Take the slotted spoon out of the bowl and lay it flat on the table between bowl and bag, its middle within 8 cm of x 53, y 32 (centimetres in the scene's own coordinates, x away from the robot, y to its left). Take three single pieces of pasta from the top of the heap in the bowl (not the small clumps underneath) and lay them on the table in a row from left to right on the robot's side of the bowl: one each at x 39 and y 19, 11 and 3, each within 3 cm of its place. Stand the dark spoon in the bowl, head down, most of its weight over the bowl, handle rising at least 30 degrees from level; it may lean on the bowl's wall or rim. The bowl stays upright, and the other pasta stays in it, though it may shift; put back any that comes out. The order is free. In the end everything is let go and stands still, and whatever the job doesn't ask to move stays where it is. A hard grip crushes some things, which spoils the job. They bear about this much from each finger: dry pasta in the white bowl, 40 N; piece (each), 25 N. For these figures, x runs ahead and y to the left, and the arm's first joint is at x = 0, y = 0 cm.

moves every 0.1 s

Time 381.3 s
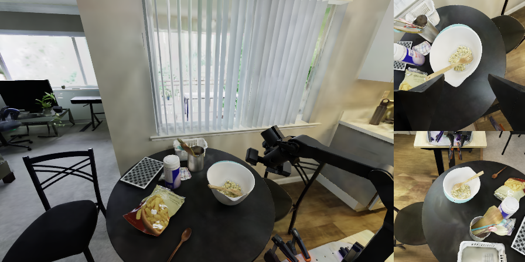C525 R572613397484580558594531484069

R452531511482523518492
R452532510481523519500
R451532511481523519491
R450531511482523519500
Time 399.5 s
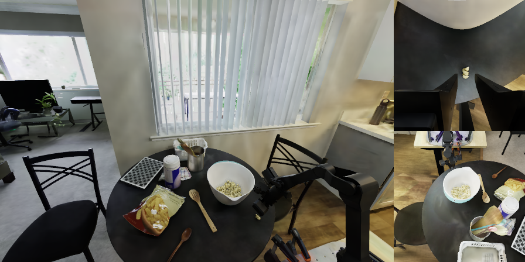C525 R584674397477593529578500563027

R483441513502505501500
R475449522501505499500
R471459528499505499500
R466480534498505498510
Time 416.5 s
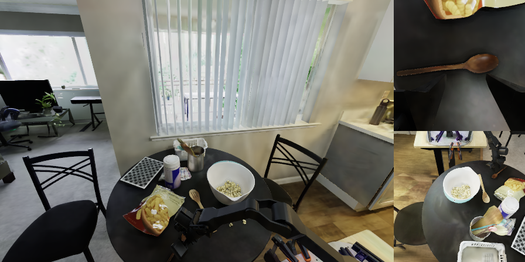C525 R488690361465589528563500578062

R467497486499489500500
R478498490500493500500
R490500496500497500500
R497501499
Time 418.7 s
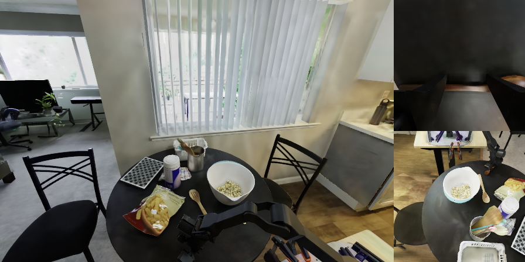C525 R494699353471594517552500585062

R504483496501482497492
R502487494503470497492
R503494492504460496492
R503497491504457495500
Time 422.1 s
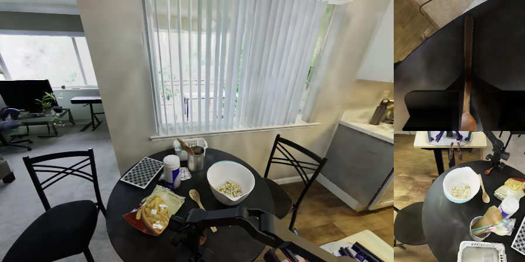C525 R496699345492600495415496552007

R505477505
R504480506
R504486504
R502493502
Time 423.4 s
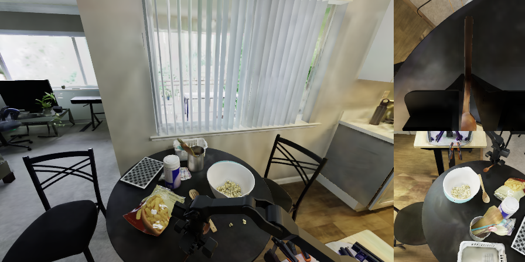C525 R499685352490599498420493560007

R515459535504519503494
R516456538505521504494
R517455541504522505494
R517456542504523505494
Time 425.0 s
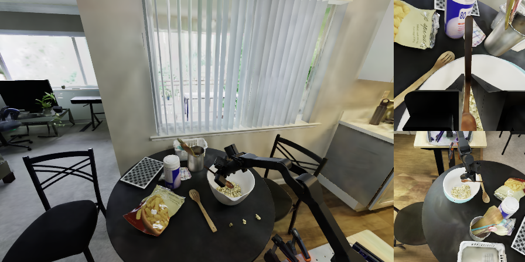C525 R528655434444571543544481588007

R516521553502521525494
R515523550503521525494
R509522539502517519494
R505520530502512514494
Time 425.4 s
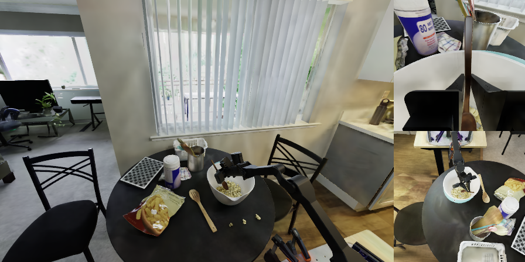C525 R533664451439553560568495573007

R500512518502506507494
R498511509500503503494
R498507504
R498505503
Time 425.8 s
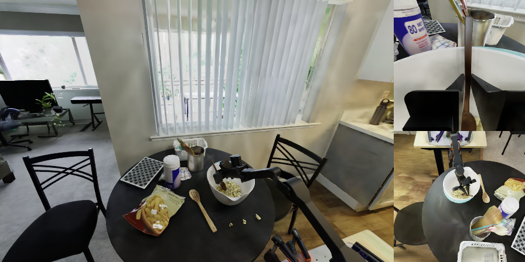C525 R532669456440549564572498569007

R499503501500500500520
R499500500500500500520
R500500500500500500518
hold
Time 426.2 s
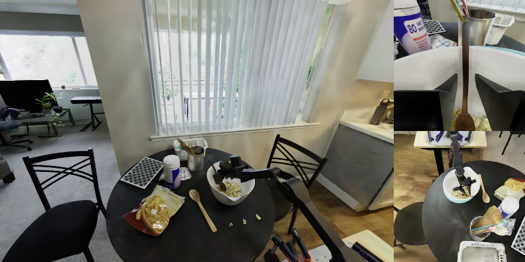C525 R532669456440549564572498569027

hold
hold
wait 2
R502498497
R504497494
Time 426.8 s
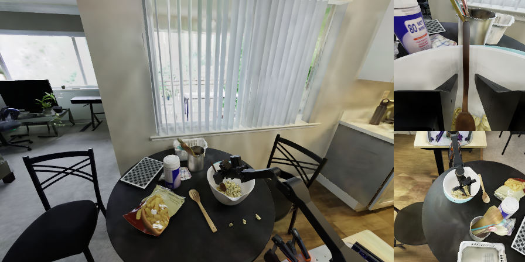C525 R532669455440549564572498569026

R510492490500500500511
R515490485500500500511
R517483478500500500524
R517478474500500500518
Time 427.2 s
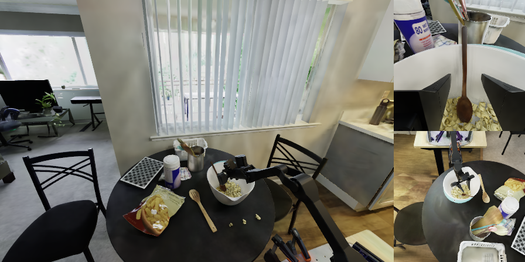C525 R537665450440549564572498569047

R516470469501500500528
R516465466501500500516
R516465467500500500514
R514467468
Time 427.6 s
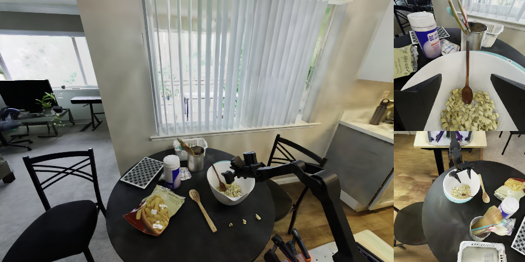C525 R544649436440548564572498569079

R510476477
R507484485
R503494493
R502498498
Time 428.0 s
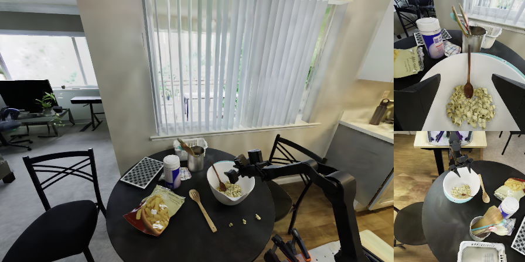C525 R546643430440548564572498569081

hold
hold
hold
hold
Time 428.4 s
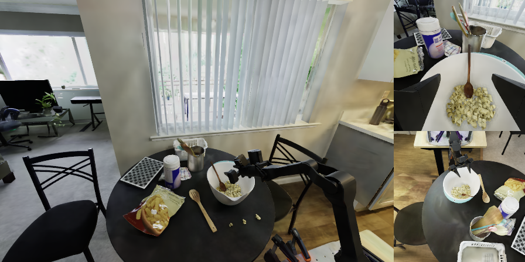C525 R546644430440548564572498569081

hold
hold
hold
hold
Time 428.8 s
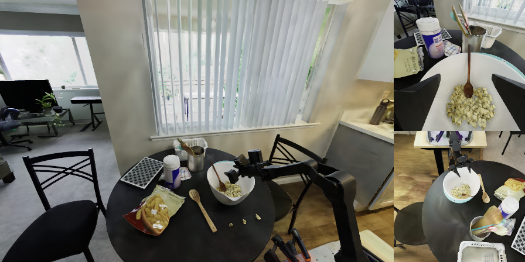C525 R546643430440548564572498569081

hold
hold
hold
hold
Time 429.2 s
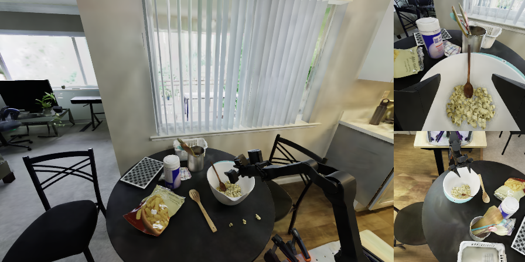C525 R546643430440548564572498569081

done
